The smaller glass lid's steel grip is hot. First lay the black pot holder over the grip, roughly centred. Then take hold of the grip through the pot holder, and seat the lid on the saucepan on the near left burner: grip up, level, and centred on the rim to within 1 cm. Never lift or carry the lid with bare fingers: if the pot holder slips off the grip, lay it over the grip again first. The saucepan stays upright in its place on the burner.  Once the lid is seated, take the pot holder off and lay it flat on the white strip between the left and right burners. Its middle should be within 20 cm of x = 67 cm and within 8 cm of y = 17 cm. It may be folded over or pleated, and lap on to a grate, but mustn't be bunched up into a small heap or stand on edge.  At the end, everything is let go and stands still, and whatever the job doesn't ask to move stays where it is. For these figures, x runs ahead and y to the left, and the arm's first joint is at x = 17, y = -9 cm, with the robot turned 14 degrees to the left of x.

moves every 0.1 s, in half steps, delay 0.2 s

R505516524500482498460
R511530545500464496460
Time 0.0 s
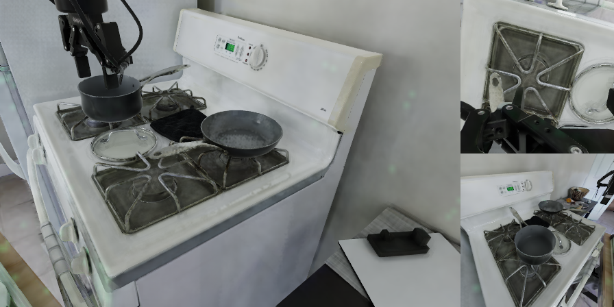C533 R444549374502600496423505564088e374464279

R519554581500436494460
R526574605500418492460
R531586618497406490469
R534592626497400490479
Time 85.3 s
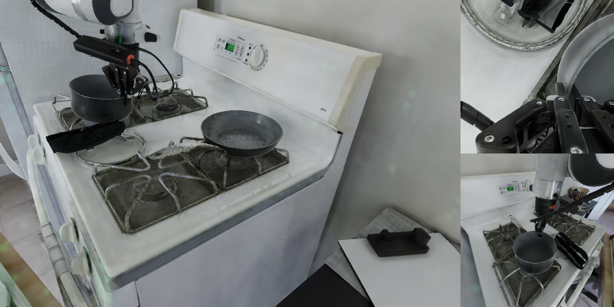C533 R430584441488599508407486535017e417461333

R510496497
R510496497
R508496498
R508496498
R506496498
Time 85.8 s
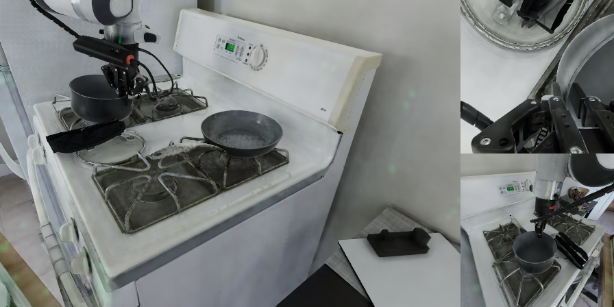C533 R430584441488599508407486535017e417461333

R506496498
R504496498
R504496498
R502498498
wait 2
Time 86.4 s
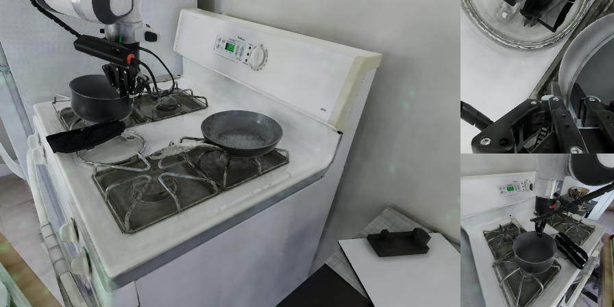C533 R431584441489599508407486535017e416461333

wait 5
R500490498500498500506
R502476498500498500506
R502456498
R502438498
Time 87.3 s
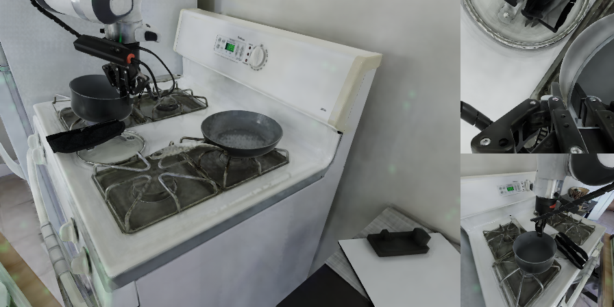C533 R431583440489599508407487535023e415460333

R492414508500498502508
R481396517500498502508
R460404532500490500507
R445418545500480498500
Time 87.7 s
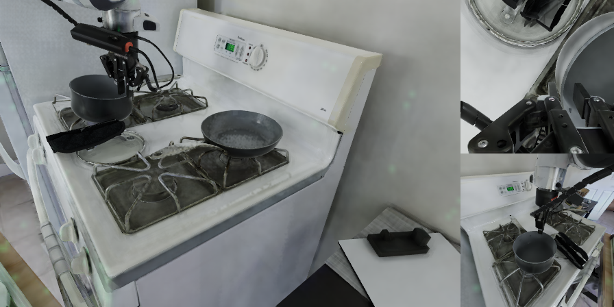C533 R431574441489599508408487536031e410459331

R450448539500482500500
R447472545500472500500
R447488551500462498500
R438498564500452496500
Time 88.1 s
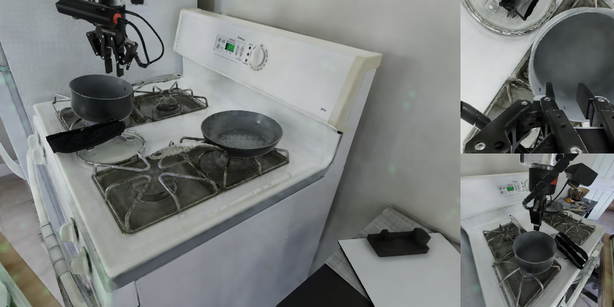C533 R422564445491599507405489528031e406458330

R426502575498448498500
R425502581498446500500
R425502585498446502500
R427502587498446504500
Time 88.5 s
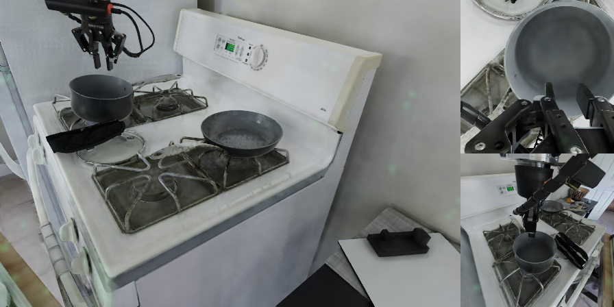C533 R412563452496600504400496504031e410460335

R427504587498446504500e559556589
R431508584498446502500e548560591
R433512584498446500500
R442536576498446500500
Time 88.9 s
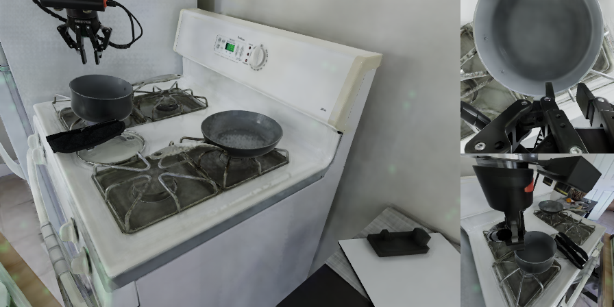C533 R400563461497600502403498478031e416465344

R452556569498450500500
R473556554496464502500
R487564543496472502500
R496564534498478502500
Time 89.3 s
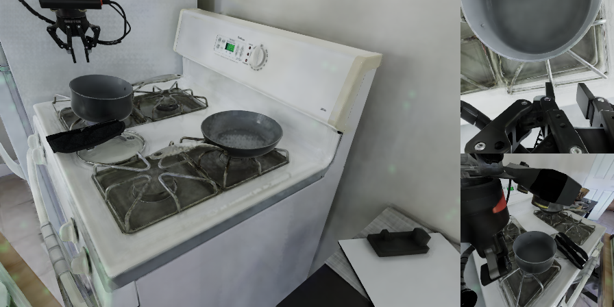C533 R390567468500600501411500455031e418471353

R500562528498480502500
R500554526500484502500
R498548528502486504500
R498540528504488504500
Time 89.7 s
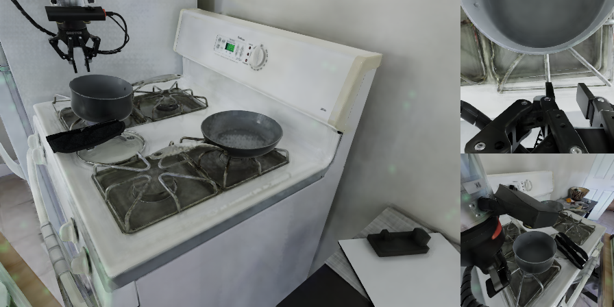C533 R389574469501600498416500446031e420476358

R498536528504490504500
R500534528504490502500
R500534526504492502500
R498536526504492502500
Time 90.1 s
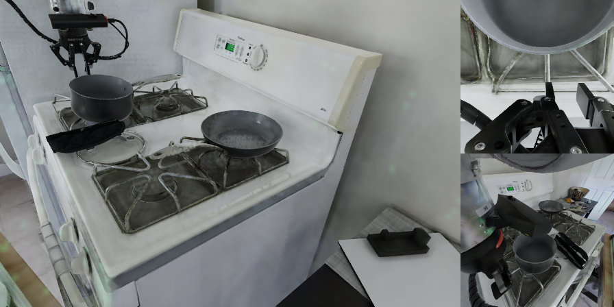C533 R389578470501600498418500443031e421477360

R498534526504492504500
R500530526504494504500
R501524524504494504500
R501520524504496504500
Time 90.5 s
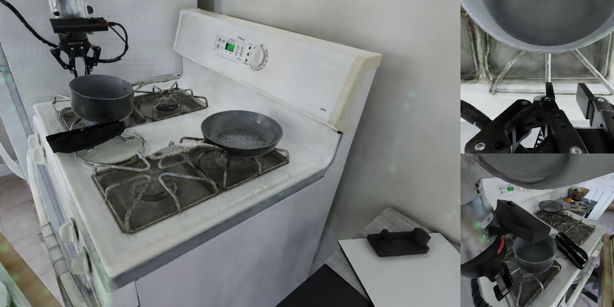C533 R388581470502600498420500441031e421478361

R501516524504496504500
R501516524
R501516524
R501514520
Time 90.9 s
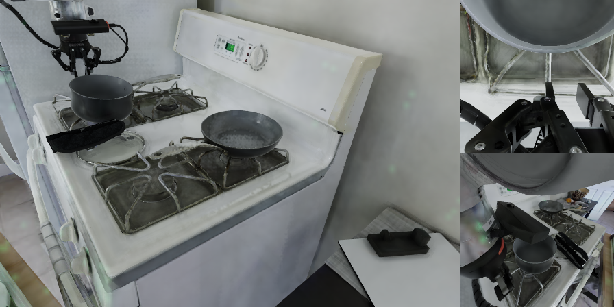C533 R388581471501600499420500440031e422479362

R499512514
R499506510
R498500504
R498496500
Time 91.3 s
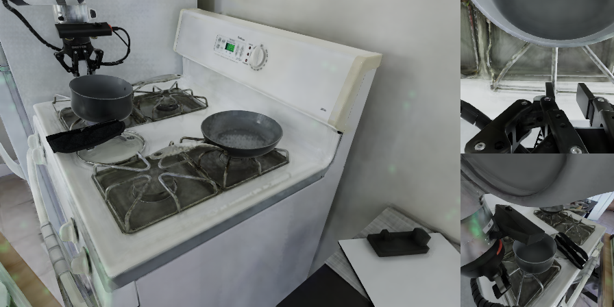C533 R389583473500600500421500439031e423481363

R500494498
R502496496
R502496496
R504498496
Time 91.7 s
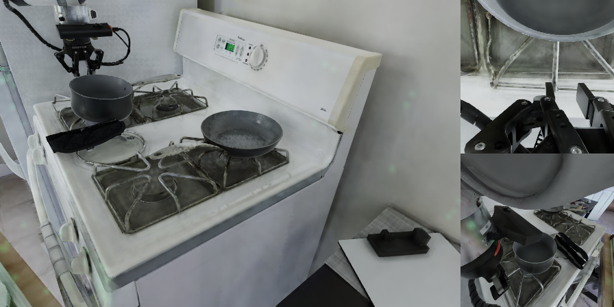C533 R388583474499600500421500439031e423481363

R504498496
R504498496
R504498496
R504498496
R502498496
R502498496
R502498496
R502498496
R502498496
R502500494
R502500494
R502500494
R500502496
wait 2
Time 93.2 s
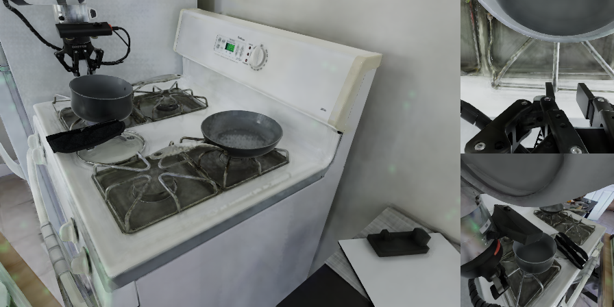C533 R389583473500600500421500439031e423481363

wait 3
R502516502
R502532504
R502548506
R499558512
R493548518
R487546519502502502494
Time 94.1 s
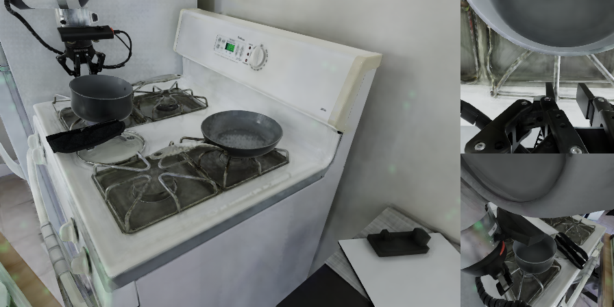C533 R391587472501600498421500439031e423482364

R485544521502502502494
R485544521504502502495
R483542521
R485538521504504504500
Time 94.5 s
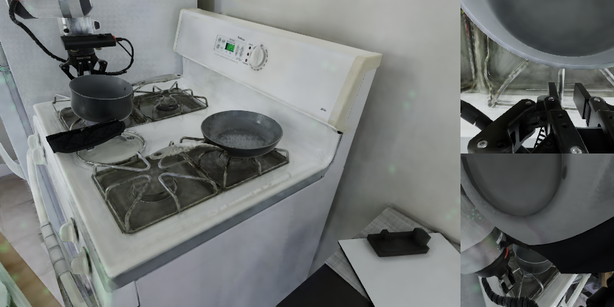C533 R391592471502600498421500438025e423483365

R485530519504504504476
R485522519504504504476
R485518519504502504478
R485516519504502504489
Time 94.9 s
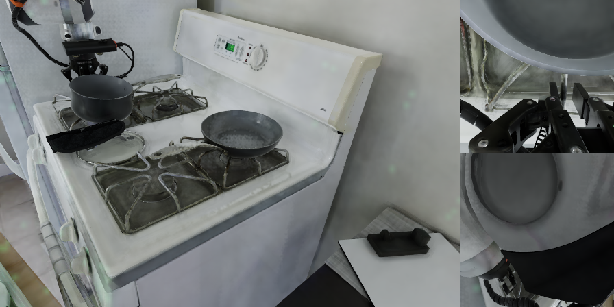C533 R391595472502600498421500439012e423484366

R485516517502502504494
R485516517502502504494
R485516517502502504494
R485514517
R485514517
R485514517
R485514517
R483518517
R483520517
R481522517
R481526517
R479528515
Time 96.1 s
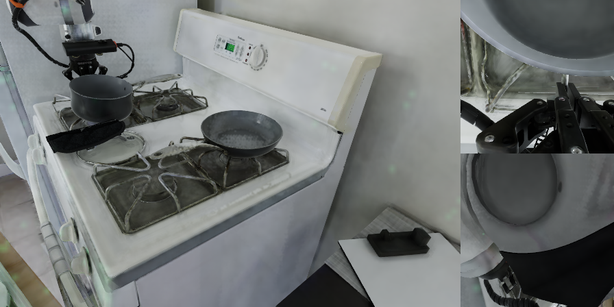C533 R391595472502600498421501439007e423485366

R479530515
R477532515
R477534515502502506494
R477536515502502506494
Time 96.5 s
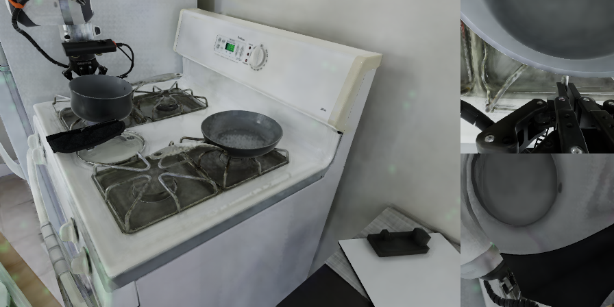C533 R391595472503600498421501439007e423485366

R477536513502502506494
R477536513502502506494
R479534513502502506494
R479534513502502508494
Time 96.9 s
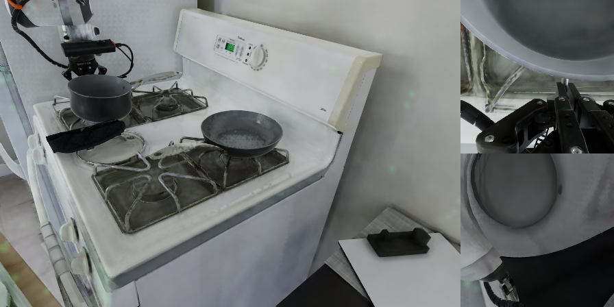C533 R391595472503600499421502439007e423485366

R479532513502500508494
R479532513502500508494
R481530513502500508494
R481530513502500508494
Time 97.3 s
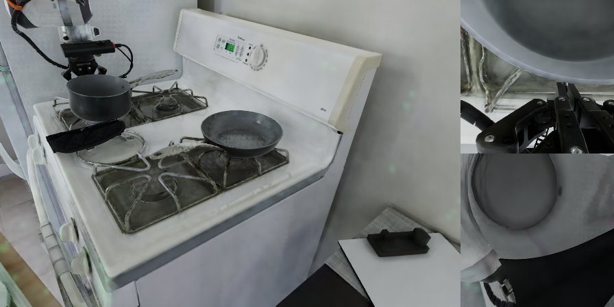C533 R390596472503600499421502439007e423485367

R481530513502500508493
R484532507498500504494
R490536501494500500494
R492540496490500499494
R496542492486502495493
R499544488486502495494
R505544484486502495494
R509544479488502499494
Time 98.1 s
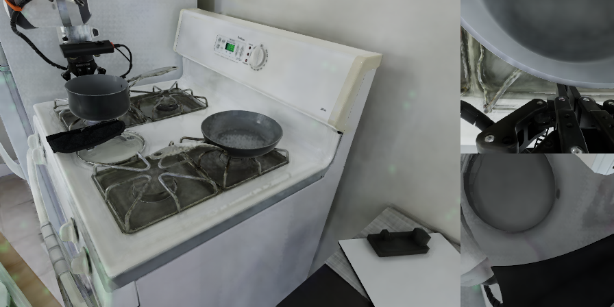C533 R390597472506600497421503439007e422486368

R513542475488502499494
R516540471488502501494
R520540467488502501494
R522540463488502501494
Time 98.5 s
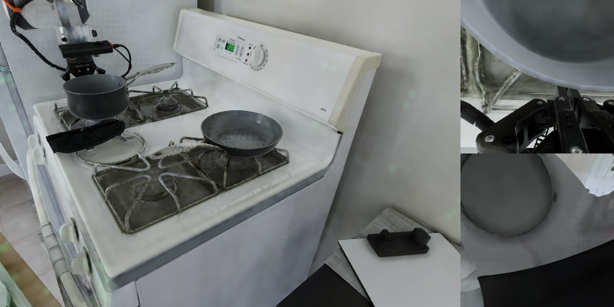C533 R390597472506600496421503439007e421486369

R526540460488502501494
R527540456488502501494
R529540452488502501494
R529540454490502501494
R527538454490502499494
R525540454490502499494
R525538454488502499494
R525538454488502499494
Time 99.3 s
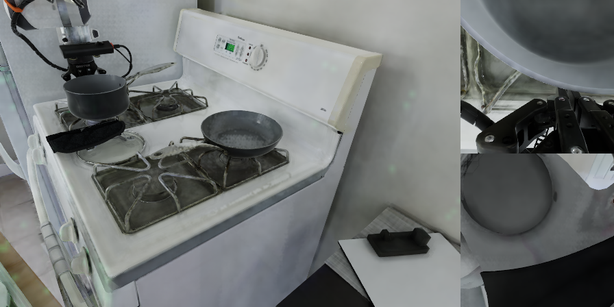C533 R390597472506600496421503439007e422486368

R525538454488502499494
R525538454488502499494
R525538454488502499494
R525540452488502499494
R527542450488502499494
R527542446488502499494
R529544444488502499494
R528544440486502499494
R528546438486502499494
R528546436486502499494
R528548434486500499494
R528548432484500499494
